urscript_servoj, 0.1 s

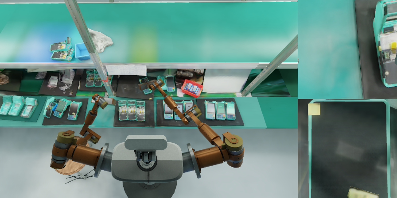R joints 153 -105 -105 -45 5 63 20, 683 37 68, 62 22 -75, 34 -94 0, 84. L joints 55 94 -73 -116 -11 127 -36, 441 331 143, 30 -2 -95, -9 -100 -1, 76. Camera -137 -21 1327, 46 2 -89, 1 -100 -1
servoj([2.6761, -1.8326, -1.8375, -0.7884, 0.0808, 1.0913, 0.3528]) # right
rq_move(0) # right
servoj([0.9601, 1.6422, -1.2663, -2.0214, -0.1992, 2.2229, -0.6264]) # left
rq_move(24) # left

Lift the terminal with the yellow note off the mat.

servoj([2.6753, -1.8339, -1.8399, -0.7768, 0.0800, 1.0809, 0.3557]) # right
rq_move(23) # left
